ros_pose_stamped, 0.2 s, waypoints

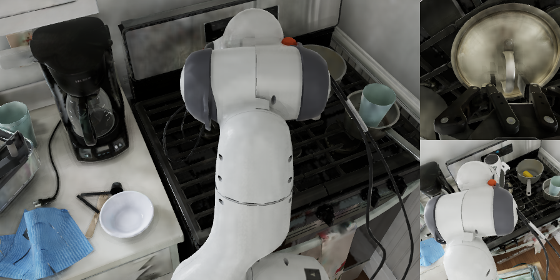R 658 -188 79, 28 -10 -96, 31 95 -1, 40. Camera -243 115 969, 64 -14 -76, -22 -98 -1
pose: {position: {x: 0.6583, y: -0.1884, z: 0.0791}, orientation: {x: 0.155, y: 0.977, z: -0.027, w: 0.146}}
gripper: {position: 0.0399}

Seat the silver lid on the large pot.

pose: {position: {x: 0.6585, y: -0.1874, z: 0.0784}, orientation: {x: 0.159, y: 0.976, z: -0.025, w: 0.148}}
gripper: {position: 0.0001}
